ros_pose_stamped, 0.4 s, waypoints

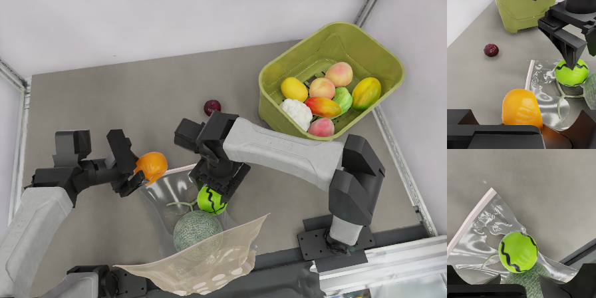R 162 6 110, -11 2 -99, -69 -72 6, 63. L 257 174 107, 24 -72 -65, -96 -26 -7, 55. Camera -10 10 826, 37 -8 -92, -19 -98 1
right_pose: {position: {x: 0.1618, y: 0.0057, z: 0.1098}, orientation: {x: 0.926, y: -0.374, z: -0.052, w: 0.012}}
right_gripper: {position: 0.0633}
left_pose: {position: {x: 0.2566, y: 0.1745, z: 0.1072}, orientation: {x: 0.712, y: -0.562, z: 0.352, w: 0.231}}
left_gripper: {position: 0.0551}

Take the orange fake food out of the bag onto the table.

right_pose: {position: {x: 0.1618, y: 0.0255, z: 0.0929}, orientation: {x: 0.923, y: -0.381, z: -0.048, w: -0.005}}
right_gripper: {position: 0.0638}
left_pose: {position: {x: 0.3128, y: 0.2014, z: 0.1072}, orientation: {x: 0.709, y: -0.572, z: 0.344, w: 0.228}}
left_gripper: {position: 0.0152}
